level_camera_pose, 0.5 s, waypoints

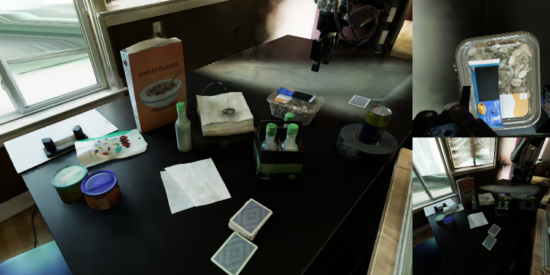R 360 328 821, 1 100 3, -69 3 -72, 70. Camera 534, -2 59 81, 100 3 0
R590582455501600503431503428070

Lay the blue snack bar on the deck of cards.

R580592467500600500436500423070
